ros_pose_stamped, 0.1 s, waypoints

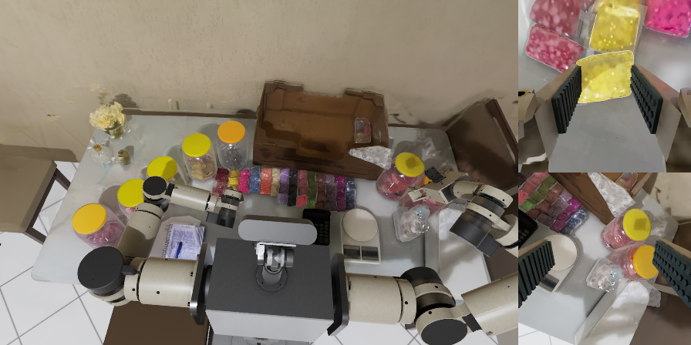R 335 -437 461, 57 -1 -82, 50 -79 35, 76. L 416 168 50, 35 11 -93, 30 -95 0, 38. Camera -172 32 1280, 52 2 -86, 8 -100 2
right_pose: {position: {x: 0.3352, y: -0.4366, z: 0.4610}, orientation: {x: 0.903, y: 0.306, z: 0.284, w: 0.099}}
right_gripper: {position: 0.0756}
left_pose: {position: {x: 0.4159, y: 0.1681, z: 0.0503}, orientation: {x: -0.971, y: -0.148, z: -0.186, w: 0.029}}
left_gripper: {position: 0.0383}

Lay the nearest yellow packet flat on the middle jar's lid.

left_pose: {position: {x: 0.4158, y: 0.1684, z: 0.0516}, orientation: {x: -0.971, y: -0.147, z: -0.187, w: 0.029}}
left_gripper: {position: 0.0000}
